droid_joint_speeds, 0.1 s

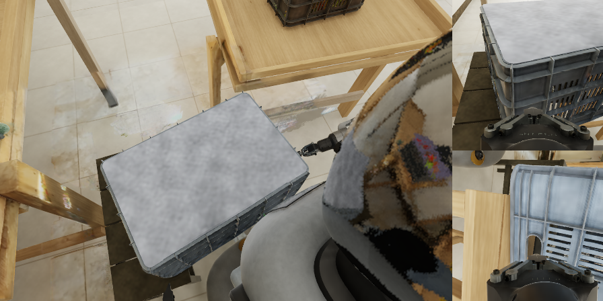R joints -60 38 -4 53 -113 33 72, 312 -303 87, 29 88 -37, -5 40 91, 0. L joints 153 -78 -61 -133 -21 -9 27, 126 285 266, 73 -27 -63, -34 -94 0, 0. Camera 69 142 1042, 38 -23 -90, -51 -86 0

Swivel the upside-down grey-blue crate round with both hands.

[0.05, 0.03, -0.05, 0.01, -0.02, 0.01, -0.02, 1.00, 0.06, 0.12, 0.05, 0.01, -0.02, -0.03, -0.10, 1.00]
